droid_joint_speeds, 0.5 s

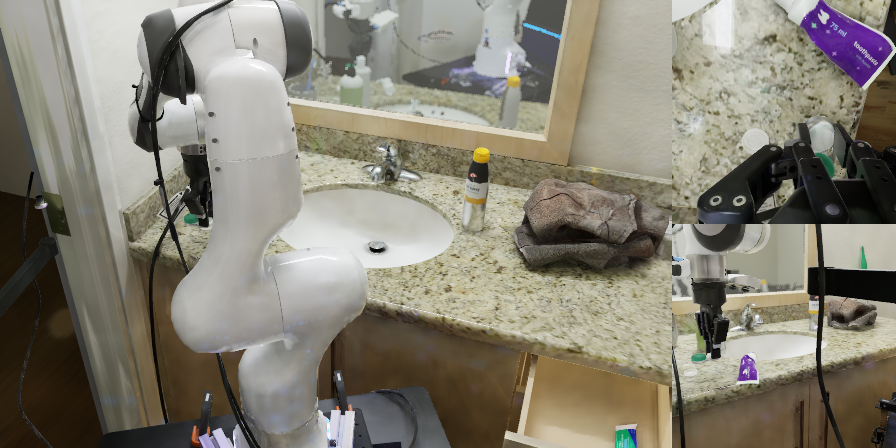R joints 7 16 1 -122 0 138 -57, 569 81 69, 0 0 -100, -89 45 0, 26. Camera -699 57 845, 83 -17 -54, -20 -98 0

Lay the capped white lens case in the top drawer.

[-0.16, -0.17, -0.07, -0.26, 0.02, 0.08, -0.25, 1.00]
